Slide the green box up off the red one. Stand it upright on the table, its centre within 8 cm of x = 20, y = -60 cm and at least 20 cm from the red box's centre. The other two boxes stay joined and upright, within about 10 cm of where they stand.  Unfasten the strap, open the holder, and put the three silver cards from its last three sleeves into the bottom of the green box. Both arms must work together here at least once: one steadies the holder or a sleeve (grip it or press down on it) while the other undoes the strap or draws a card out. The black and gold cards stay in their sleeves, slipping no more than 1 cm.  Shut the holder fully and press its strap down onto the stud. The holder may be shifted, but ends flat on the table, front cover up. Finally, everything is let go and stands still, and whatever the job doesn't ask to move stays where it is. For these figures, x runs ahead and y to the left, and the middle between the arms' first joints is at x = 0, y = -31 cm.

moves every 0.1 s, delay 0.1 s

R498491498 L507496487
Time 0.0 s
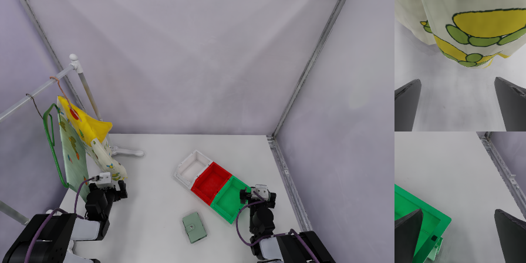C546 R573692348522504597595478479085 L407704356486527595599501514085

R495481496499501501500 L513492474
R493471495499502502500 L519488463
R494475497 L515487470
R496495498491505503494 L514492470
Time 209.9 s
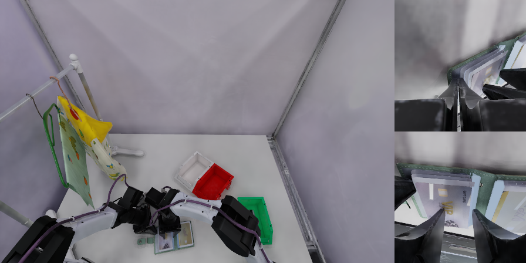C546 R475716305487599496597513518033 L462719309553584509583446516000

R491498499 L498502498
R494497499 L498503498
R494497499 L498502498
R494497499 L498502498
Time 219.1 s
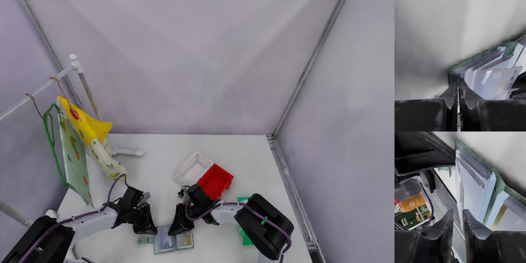C546 R477710305418555484555583508012 L462719308553584509583446516000

R501498498 L498503499
R501498498 L498503499
R501499498 L498502499
L498502498
L498502499
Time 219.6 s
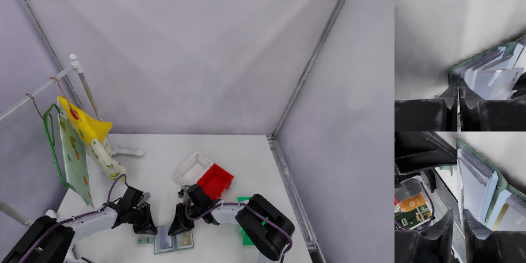C546 R477709305418555484555583508012 L462719308553584509583446516000

L498502499
L498503498
R501501500500500499489 L498502499
R501500500500500499489 L498502499
R500500500500500500495 L498503499
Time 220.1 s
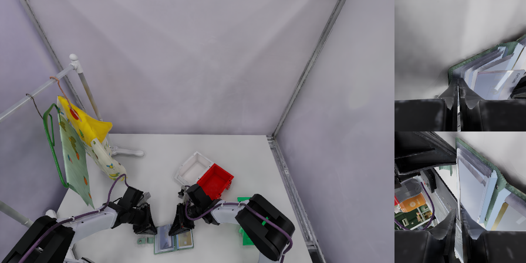C546 R477709305419556484555583507000 L462719308553584509583446516000

L498502499
L498502498
L498502499
L498503498
L498502499
L498502499
L498502499
L498502499
L498502499
L498502499
L498502499
R502499501 L498502499
R505497501 L498502499
R505497501501499501500 L498502499
R507496500 L498502499
R510494501 L498502499
R510494500 L498502499
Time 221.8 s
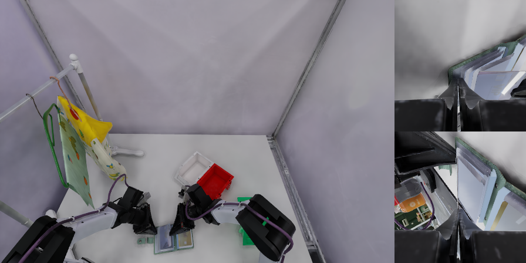C546 R478709305419556484556583507000 L462719308553584509583446516000

R511494500 L498502499
R511494500502498500500 L498502499
R510495500 L498503498
R511494500 L498502498
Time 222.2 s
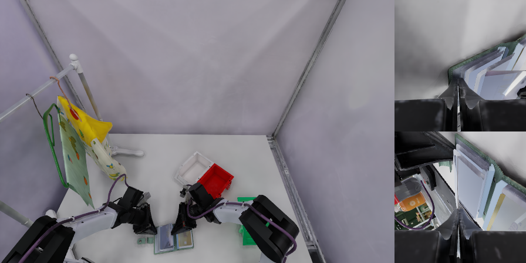C546 R480708306419557484556582508000 L462719308553584509583446516000

R511494500501498499500 L498502499
R509495499 L498502499
R507496498 L498502498
R505498498 L498502499
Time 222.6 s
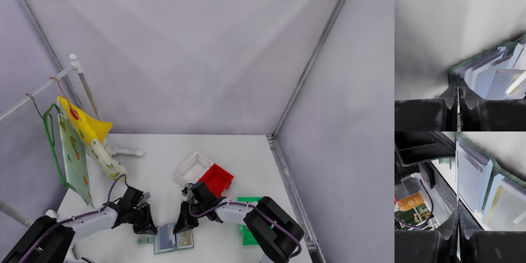C546 R481706306419557485557582509000 L462719308553584509583446516000

R504499499 L498502499
R503498499 L498502499
R503498500 L498502499
R503498500 L498502499
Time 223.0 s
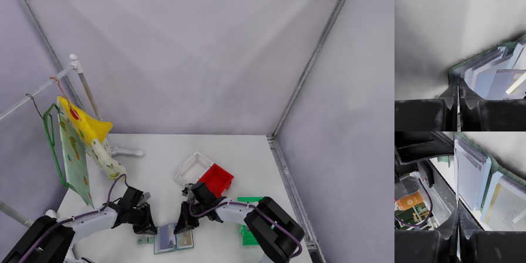C546 R482706306420558484557582509000 L462719308553584509583446516000

R502498499 L498502499
R501498499 L498503498
L498502499
L498502499
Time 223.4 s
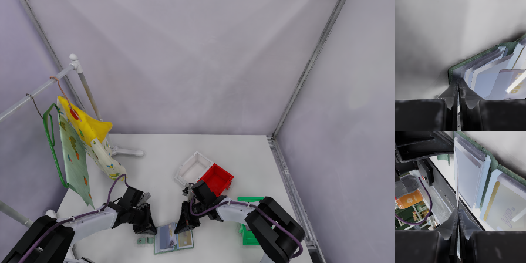C546 R483706306420557483557582510000 L462719308553584509583446516000

L498502499
L498502499
L498502499
R508493502501501496500 L498502499
R517486504502501491500 L498503499
R528476505503501486500 L498502499
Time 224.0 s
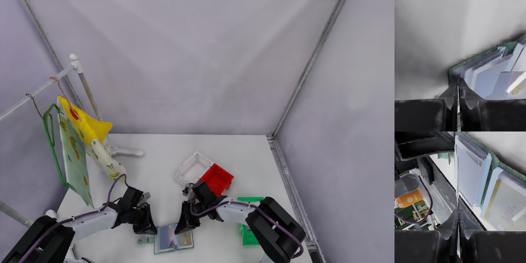C546 R484704306421559483558581510000 L462719308553584509583446516000

R535472507504500482500 L498502499
R543466506505499478500 L498502499
R554469503504500473500 L498502499
R562485498499501474500 L498502499
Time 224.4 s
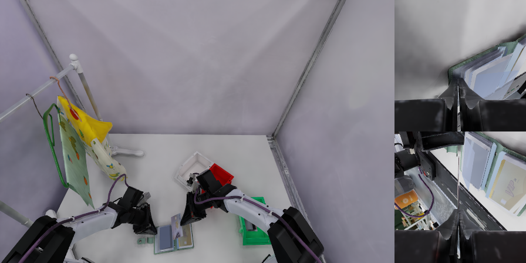C546 R491688312427568490566573517000 L462719308554584509583446516000

R566497495496502477500 L498502499
R563505493494503481500 L498503499
R559505494494502484500 L498502499
R555500497496501487500 L498502498
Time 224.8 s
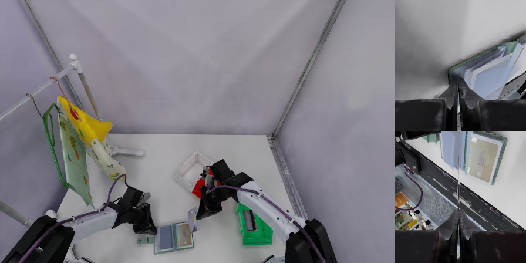C546 R508684313438578492577563512000 L462719308554584509583446516000

R553497500498501489500 L498502499
R541500497498500491500 L498502499
R541502496498500491500 L498502499
R543501496497499491500 L498502499
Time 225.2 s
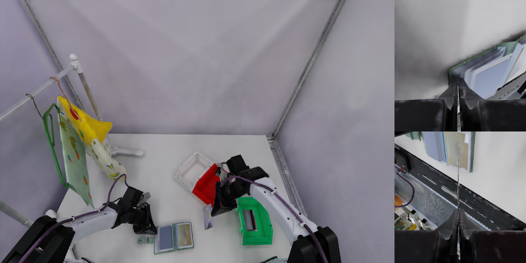C546 R520681315441580494580559511000 L462719308554584509583446516000

R550500500497501491500 L498502499
R539501499497500492500 L498503499
R538504496496499492500 L498502499
R540506495495499492500 L498502499
